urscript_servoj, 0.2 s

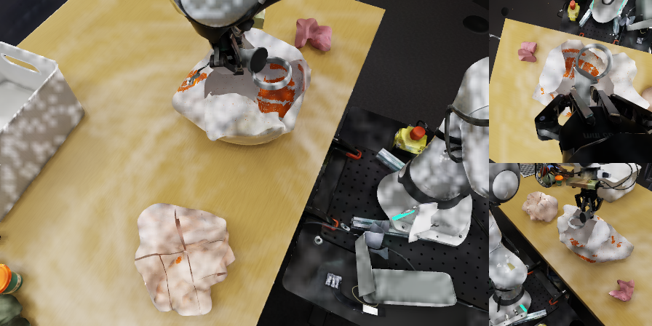R joints 13 -5 -1 -120 -13 100 -4, 456 34 198, -22 -28 -93, -35 92 -19, 41. Camera 240 437 658, 20 -40 -89, -89 -46 1
servoj([0.2225, -0.0788, -0.0206, -2.0873, -0.2316, 1.7392, -0.0673])
rq_move(136)

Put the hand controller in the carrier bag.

servoj([0.2115, -0.0004, -0.0294, -2.1263, -0.2848, 1.8531, -0.0322])
rq_move(252)
